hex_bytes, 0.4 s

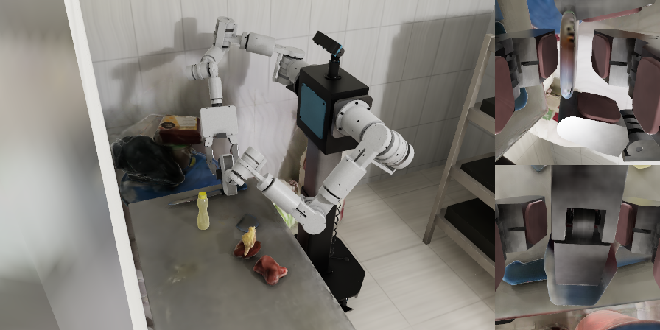R -102 1092 1541, 9 84 -54, -98 -1 -19, 57. L -109 1111 1578, -15 53 84, -9 -85 52, 41. Camera 1232, 0 56 83, 100 0 0

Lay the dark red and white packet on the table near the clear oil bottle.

80B7FF80C7FA7FF7FA7078147F57F3806810835D66
